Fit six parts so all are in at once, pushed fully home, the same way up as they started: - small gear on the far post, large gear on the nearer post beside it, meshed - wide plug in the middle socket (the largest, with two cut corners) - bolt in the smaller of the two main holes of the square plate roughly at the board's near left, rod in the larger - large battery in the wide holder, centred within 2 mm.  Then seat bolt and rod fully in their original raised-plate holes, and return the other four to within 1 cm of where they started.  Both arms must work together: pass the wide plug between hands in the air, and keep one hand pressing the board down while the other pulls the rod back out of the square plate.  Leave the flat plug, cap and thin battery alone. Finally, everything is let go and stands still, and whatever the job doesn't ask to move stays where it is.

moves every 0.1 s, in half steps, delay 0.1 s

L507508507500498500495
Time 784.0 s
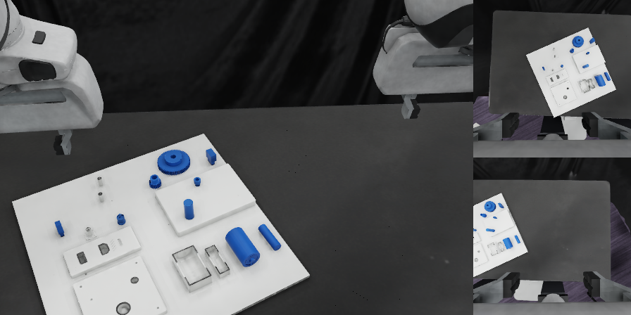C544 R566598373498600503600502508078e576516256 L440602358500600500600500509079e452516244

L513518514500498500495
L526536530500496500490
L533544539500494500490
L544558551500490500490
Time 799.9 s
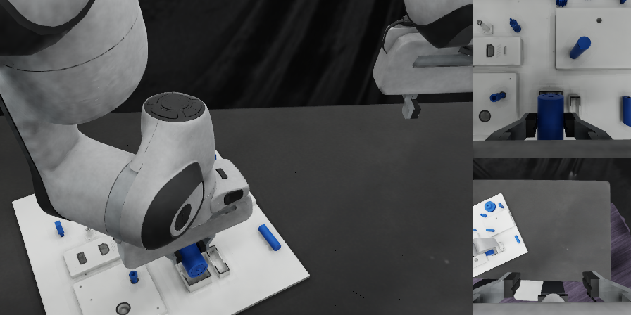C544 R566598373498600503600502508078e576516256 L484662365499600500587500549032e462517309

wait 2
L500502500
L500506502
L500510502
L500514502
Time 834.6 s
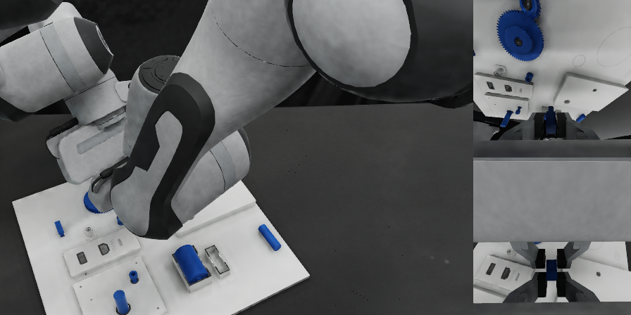C544 R464653392476594525572500570012e533529324 L462653395542579456572500570015e448530331

L498500500500500500495
L498500500500500500494
L498500500500500500495
L498500500500500500495
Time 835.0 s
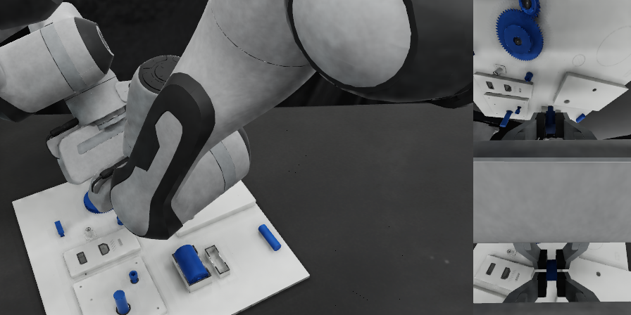C544 R464653392476594525572500570011e533529324 L462653395543579456572500570011e448530331

L498500500500500500505
hold
hold
hold
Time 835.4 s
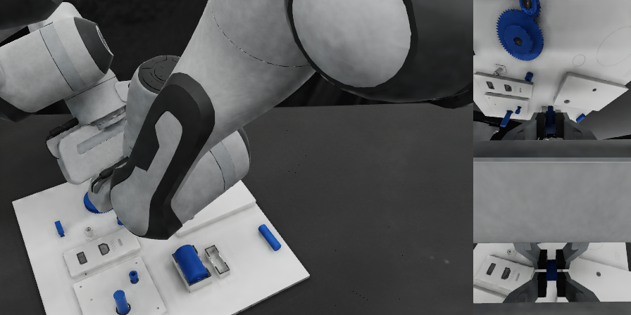C544 R464653392476594525572500570011e533529324 L462653395543579456572500570011e448529331

R500500500500500500514
R500500500500500500513
R500500500500500500510
L504500499
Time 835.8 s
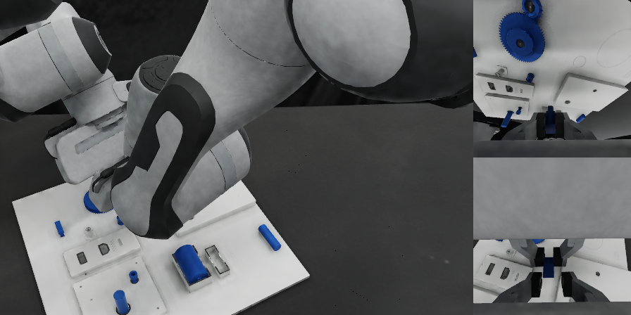C544 R465653392476594525572500569024e533529324 L462653395543579456572500570011e448529331

L504500499
hold
R507488493
R514476485
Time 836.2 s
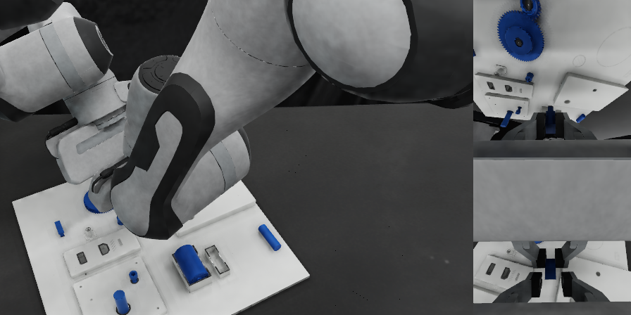C544 R465653392476594525572500570024e534528323 L462653395542579456572500570011e448530331

R538466475
R556466472
R585496487493506493500 L494504491500504500500
R600524502486512488500 L486508480500506500500
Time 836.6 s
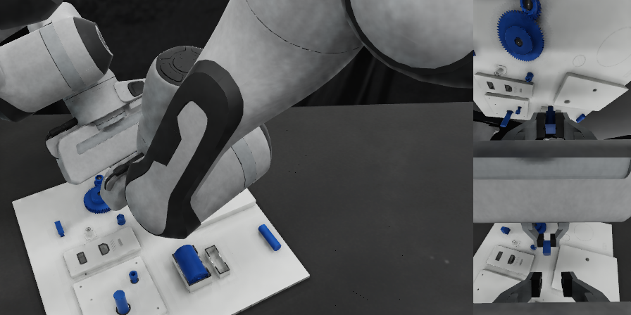C544 R475647387478595524573500568024e540523321 L462653395542579455572500569011e448529330

R606542513481518485495 L473516462500512502500
R600538512479518486495 L465520454502518502500
R596540505477518486490 L456524439502524502500
R595540509479518486492 L451528434502528502500
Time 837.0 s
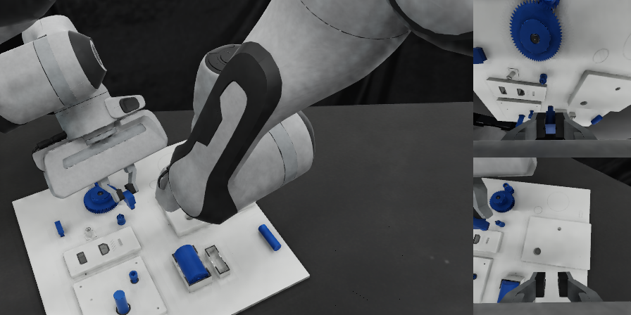C544 R497656389492599511582501557016e545523324 L456657386536579451581501559011e447529330

R566554506484514489495 L454532439502524502500
R537566503486512490496 L462532450502518500500
R509558503491508494495 L479530471502508500500
R501540504495504497500 L487528486
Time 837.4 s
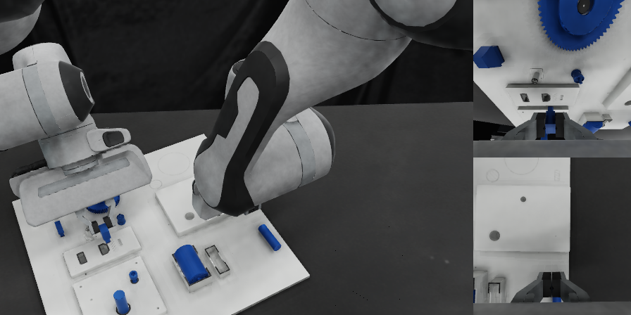C544 R508668390500600501587500550000e544526329 L448664375529580447587500548011e446528329

R499514504 L496516499
R498506502 L500504500
hold
R498502502500500500505
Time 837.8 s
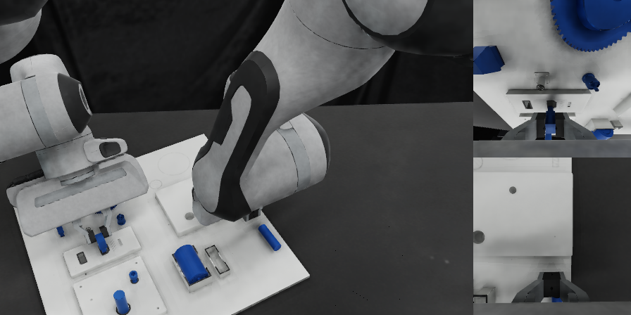C544 R507669390500600501587500549000e542528331 L447666375529580447587500549011e446529330

hold
hold
hold
hold
hold
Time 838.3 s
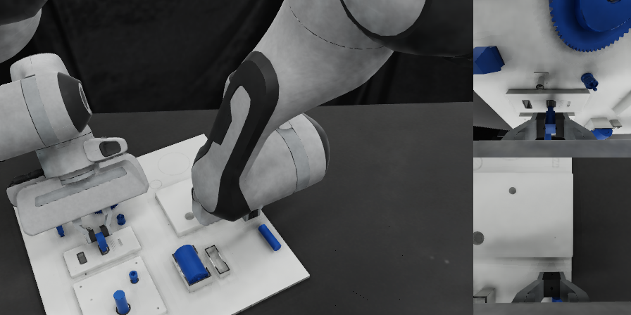C544 R507670390500600500587500549000e542528332 L447666375529580447587500549011e446529330

hold
L500506500
L500510502
L501512504
L499510506
L497506507502500502500
L497504507505500503500
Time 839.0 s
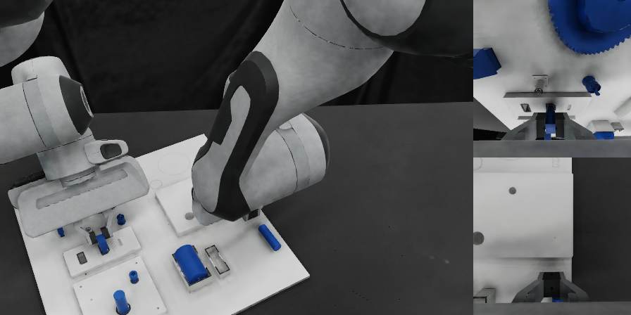C544 R507670390500600500587500549000e542528332 L447667375529580448587500549011e446530331

L498504502511500506500
L502502498518500511500
L502504498518500511500
L502506498516500509500
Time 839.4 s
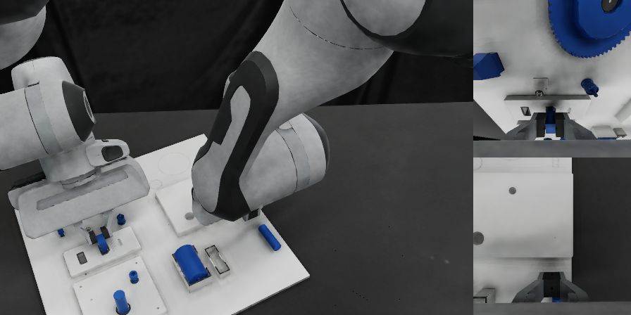C544 R507670390500600500587500549000e542528332 L447668376524587456587500548011e447528329

L500506498507500505500
hold
hold
hold
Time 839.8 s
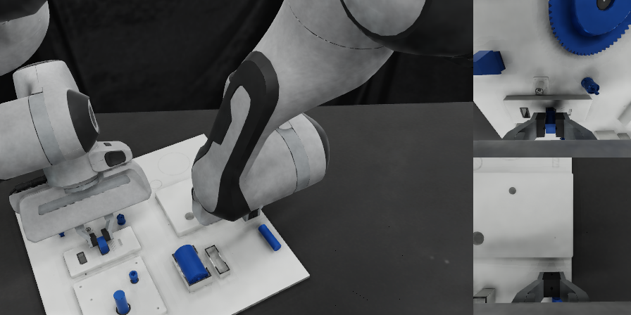C544 R507670390500600500587500549000e542528332 L447669375522588459587500549011e448527327

hold
L500502502
L500506502
L500506500
L500506500
L500504500
L500506500
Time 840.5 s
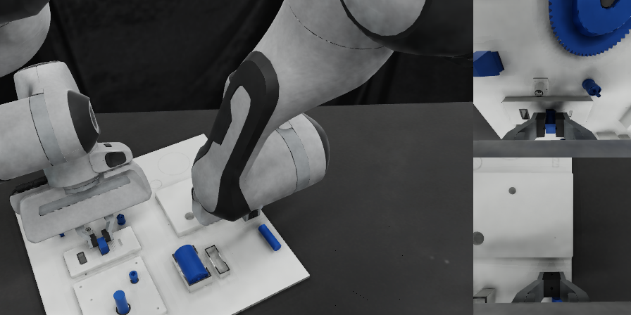C544 R507670390500600500587500549000e542528332 L447669375522588459587500549011e448527328

L500506500500500500514
L500504500500500500509
L500502500500500500506
hold
hold
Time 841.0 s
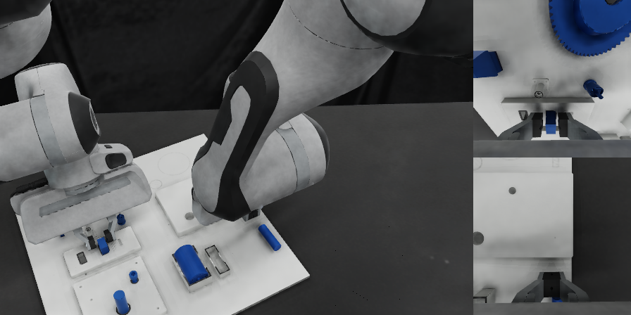C544 R507670390500600500587500549000e542528332 L447670375522588459587501549018e448527328

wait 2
L500486502
L500472500
L507458482509500503509
L515454461516500509509
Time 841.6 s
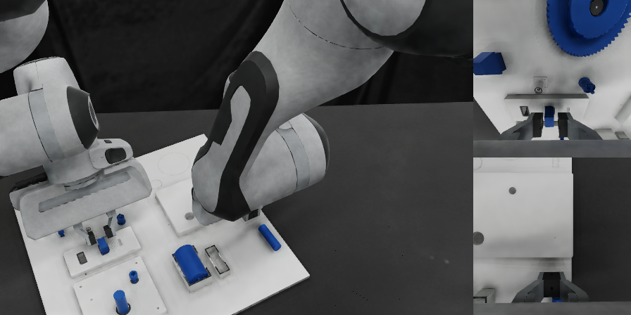C544 R507670390500600500587500549000e542528332 L448665375522589460587500548022e449524323

L527468434525500516506
L535478426532500519500
L533488425534500518500
L531486423534500518500
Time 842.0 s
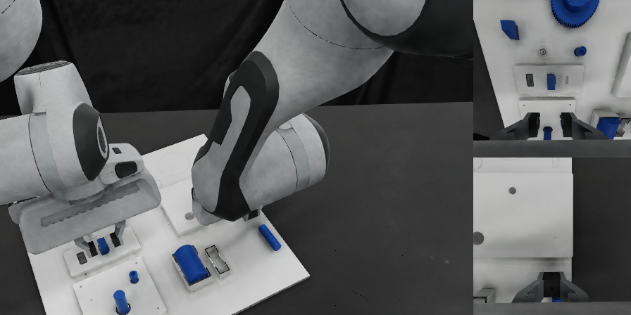C544 R507670390500600500587500549000e542528332 L453660364513597477587500548027e450516308

L530486430530500517500
L530490431525500514500
L520502452514500508500
L513510469507500503500
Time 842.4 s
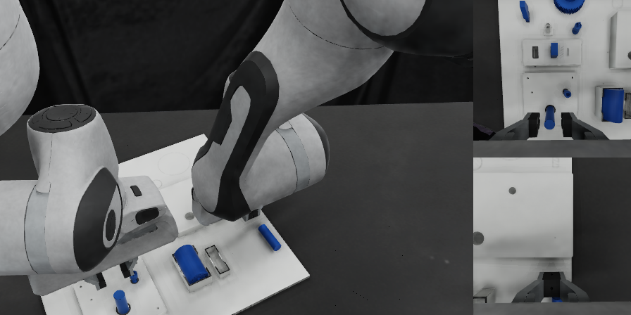C544 R507670390500600500587500549000e542528332 L459658349502600497588500548027e452511295

L504510491
L504504497
hold
hold
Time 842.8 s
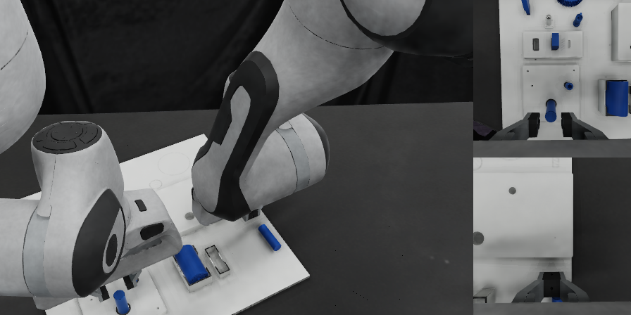C544 R507670390500600500587500549000e542529332 L460659348502600498588499548027e452511296

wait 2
R500508500500502500500 L502506498502498502500
R500518500 L502512498505498503500
R498518500 L502518498
R498512500 L500520498
L500518502
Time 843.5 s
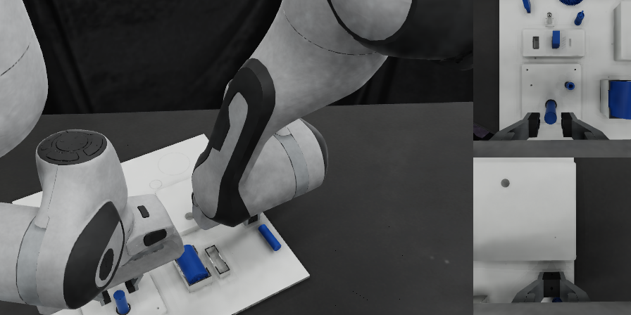C544 R507673390500600500587500549000e541530333 L460662347500600500587500549027e453512299

R500502500 L500518502
L500516502
R500504500 L500514502
R500504500 L500508502500502500495
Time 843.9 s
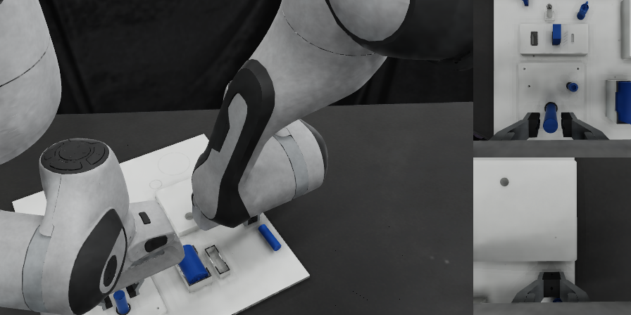C544 R507673390500600500587500548000e541530334 L460665347500600500587500549027e454514304

R500506500 L500504500500500500495
R500506500 L500502500500500500490
R500508500 L500500500500500500491
R500510500 L500500500500500500491
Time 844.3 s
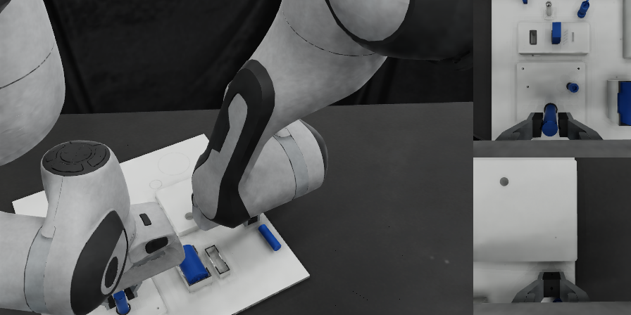C544 R507673390500600500587500548000e541530334 L460665347500600500587500549016e454514305

R500512500 L500500500500500500492
R500516502 L500500500500500500495
R500518502 L500500500500500500495
R500518502 L500500500500500500505
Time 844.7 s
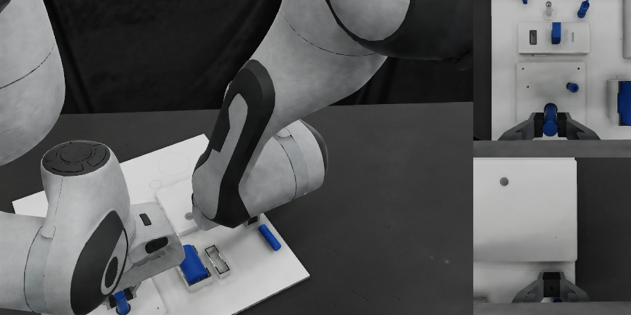C544 R507673390500600500588500548000e541530334 L460665347500600500587500549016e454514305

R500518502
R500518502
R500518502
R500518502
R500518502
R500518502
R500518502
R500518502
R500518502
R500518502
R500518502
R500518502
R500518502 L500496498
R500518502 L499490494
R500518502 L499486494
R500518502 L499484496
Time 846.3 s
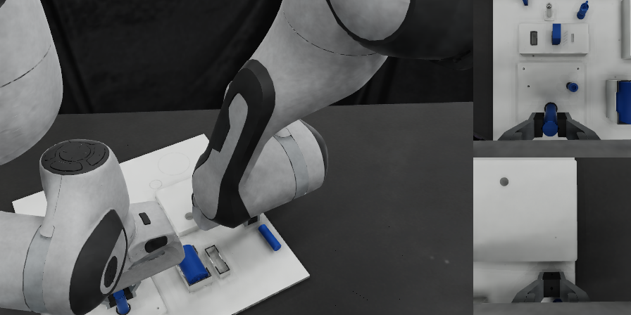C544 R507673390500600500588500548000e541530334 L460664347500600500587500549016e454514303

R500518502 L499484496
R500518502 L500484498
R500518502 L500490498
R500518502
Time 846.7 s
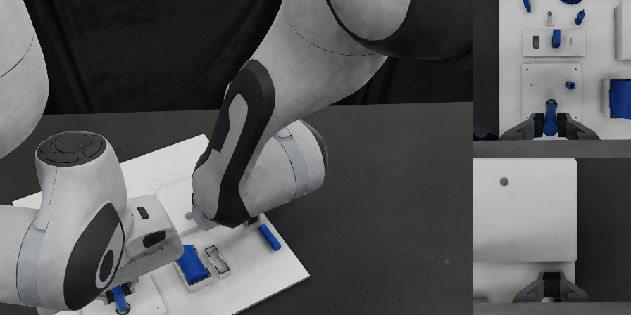C544 R507673390500600500588500548000e541530334 L460661347500600500587500549016e453512298

R500518502
R500518502
R500518502
R500518502
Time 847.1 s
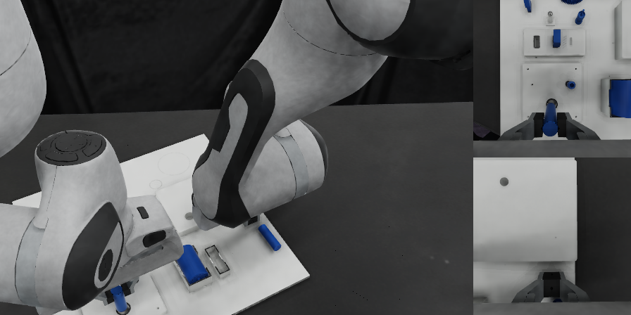C544 R507673390500600500588500548000e542530333 L460661347500600500587500549016e452512297

R500518502
R500518502
R500518502
R500518502
R500518502
R500518502
R500518502
R500504502
R502490502
R521470513500502500540 L503486504
R541452523500500500540 L503474506
R574450537500500500540 L513462524495500497500
R589462545500500500540 L522462541493500497500
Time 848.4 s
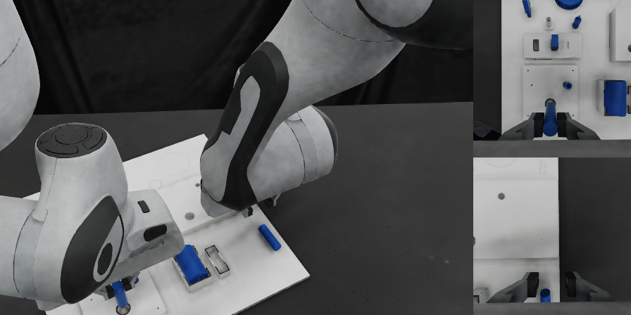C544 R513667394500600500588500548039e546527332 L461658348500600500587500549016e452511294

R603472552500498500533 L540476572489502494500
R604468556500498500518 L549492589489500494500
R604464556 L556502604486500492500
R601464555 L556502608484500493500
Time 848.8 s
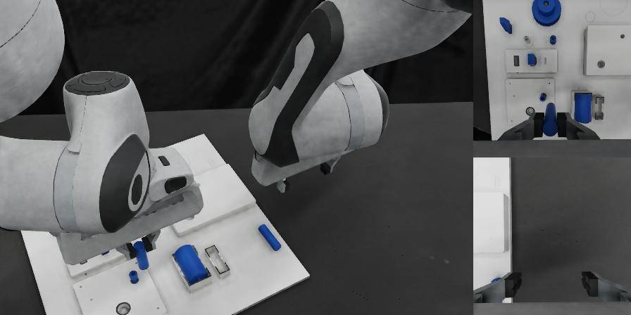C544 R537659407500600501588500548076e557524332 L470654366504600492587500549016e454513299

R595468552 L554498604484500491500
R593470552 L552498598486500492500
R577474543 L542514576491500494500
R564478537 L533526561493500495500
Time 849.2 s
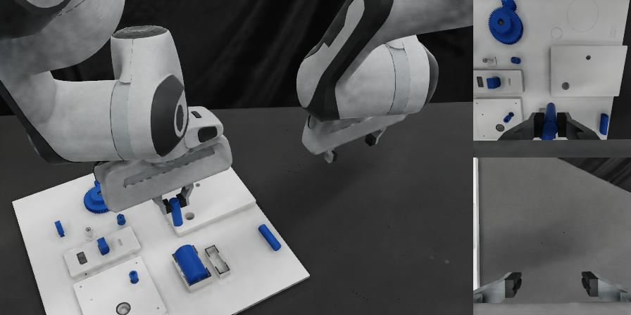C544 R554654416500600501588499548076e563523333 L479655383508598484587500549016e459518313

R541486523 L518532529
R530490517 L508530513
R514496508 L504514499
hold
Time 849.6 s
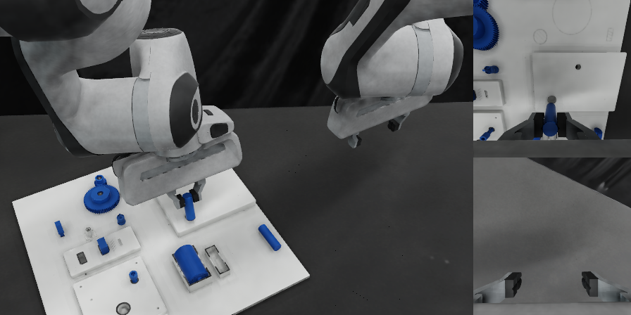C544 R563651421500600501588500548076e566523334 L482661389509598482587501549016e461523321

R496502499 L502496500
L502496500
L502496500
hold
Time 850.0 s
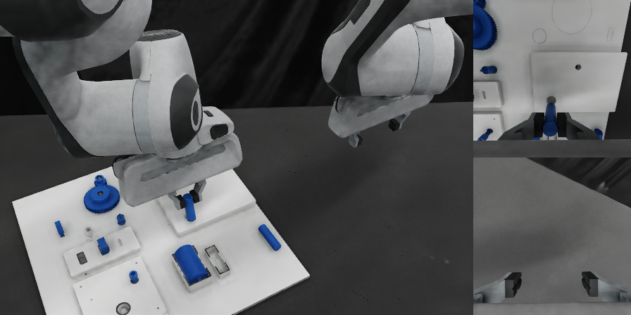C544 R563651421500600500588500548076e566523334 L482661390510598482587500549016e461524322

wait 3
L499504504
L496508509
L496510511
L498510511
